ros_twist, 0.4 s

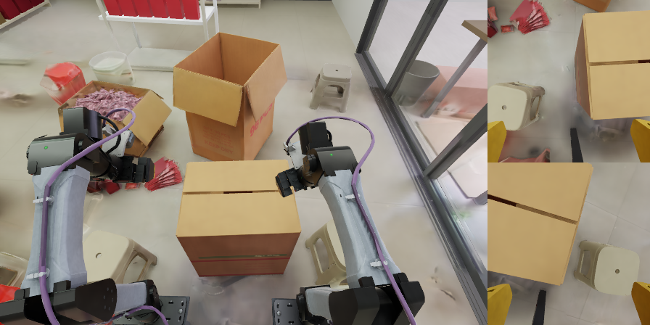R 300 -202 255, 46 1 -89, 32 -93 16, 93. L 277 270 315, 50 -1 -87, 0 -100 1, 93. Camera -104 -51 815, 64 2 -77, 2 -100 -1

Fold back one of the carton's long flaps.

right_twist: {linear: {x: 0.045, y: 0.107, z: -0.065}, angular: {x: -0.39, y: -0.11, z: 0.57}}
right_gripper: {position: 0.093}
left_twist: {linear: {x: 0.000, y: 0.000, z: 0.000}, angular: {x: 0.00, y: 0.00, z: 0.00}}
left_gripper: {position: 0.093}
